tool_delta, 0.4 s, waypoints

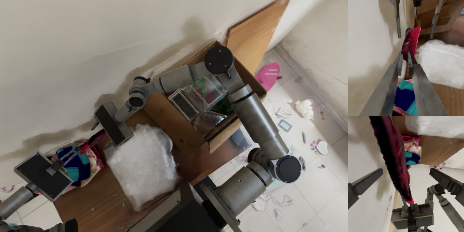R -318 756 38, -64 68 -36, 57 11 -82, 92. L -392 717 -12, 36 68 64, 68 28 -68, 9. Camera 1114, 0 98 17, 100 0 0

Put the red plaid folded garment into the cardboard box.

R500501515500500500460 L499498499500500500491
